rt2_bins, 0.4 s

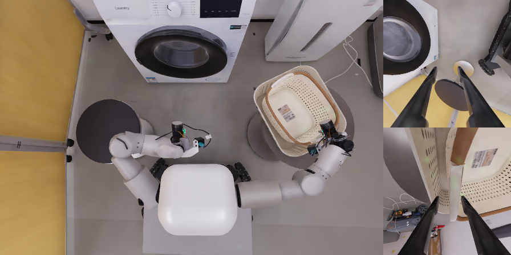R 216 -506 630, 28 -8 -96, 86 47 21, 41. L 224 67 637, 45 -8 -89, -89 -6 -45, 40. Camera 138 -8 1503, 13 4 -99, 0 -100 -4

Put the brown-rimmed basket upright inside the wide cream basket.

0 114 133 175 123 116 129 3 128 128 128 128 128 128 1
